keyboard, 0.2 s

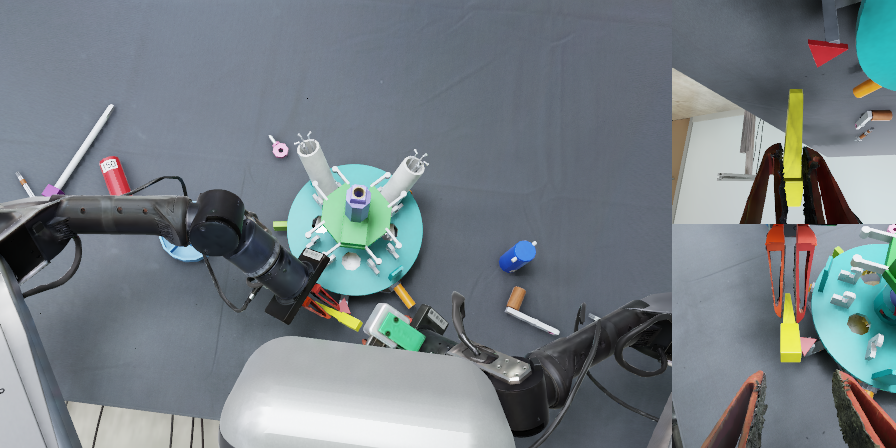R 60 846 76, -60 71 37, 53 0 85, 33. L -8 896 113, 59 71 -37, 53 0 85, 9. Camera 1027, 0 96 26, 100 0 0

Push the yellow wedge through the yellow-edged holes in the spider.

R> a5 f5 w3 x1 L> x9
